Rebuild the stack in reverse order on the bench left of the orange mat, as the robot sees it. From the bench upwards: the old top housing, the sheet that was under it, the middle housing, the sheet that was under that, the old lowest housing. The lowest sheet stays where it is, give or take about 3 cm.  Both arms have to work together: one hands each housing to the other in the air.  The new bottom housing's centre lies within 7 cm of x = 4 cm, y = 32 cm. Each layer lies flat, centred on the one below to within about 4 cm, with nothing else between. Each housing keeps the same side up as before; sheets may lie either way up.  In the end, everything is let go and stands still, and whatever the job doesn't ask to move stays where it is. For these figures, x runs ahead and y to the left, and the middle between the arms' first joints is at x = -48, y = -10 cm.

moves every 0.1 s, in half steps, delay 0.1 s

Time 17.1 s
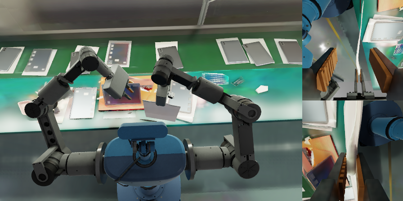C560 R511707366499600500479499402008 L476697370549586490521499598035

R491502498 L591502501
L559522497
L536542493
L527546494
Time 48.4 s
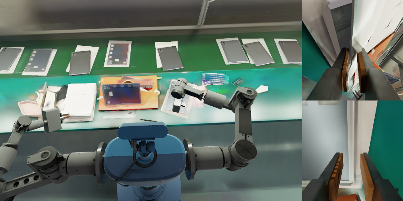C560 R540779393500600499474499403018 L361775379546566559496435576008

hold
hold
R500512500 L500506497
R499526499 L500510492
R500536497 L499512489
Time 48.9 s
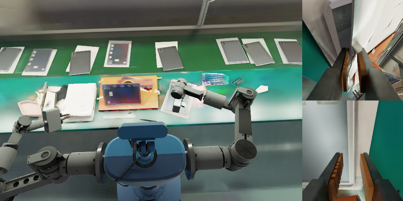C560 R540780393500600499474499403018 L362775378546566559496435576008

R500538497 L499512489
R500532497 L501512490
R499526499 L501510493
R500514500500500500482 L501506496499500499518
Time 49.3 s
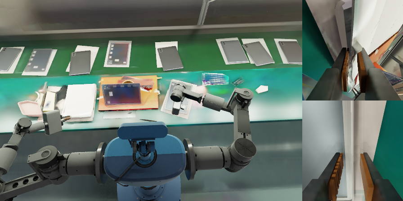C560 R540787393500600499474499403018 L362778376547566559496435576008

R500502500500500500482 L500502497499500499518
L500500500500500500507
hold
hold
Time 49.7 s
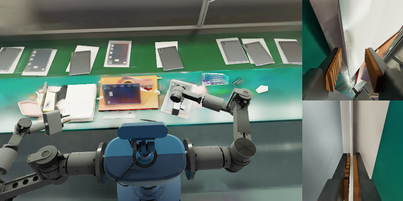C560 R540789393500600499474499403003 L362778376547566558496435576025

hold
hold
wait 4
R500474500 L497490476493500502500
R500446500 L494478454486502501500
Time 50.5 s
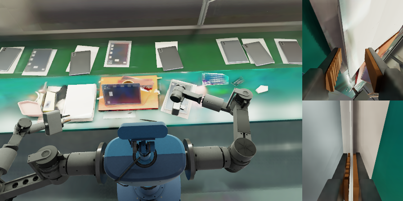C560 R539788393500600499474499403003 L362778375547567558496436577025

R512418478503486500498 L509452454481510515500
R520406454501470501498 L527430465476516529500
R532408438500458500498 L537422480475522537500
R540412429501448499498 L543418491476528541500
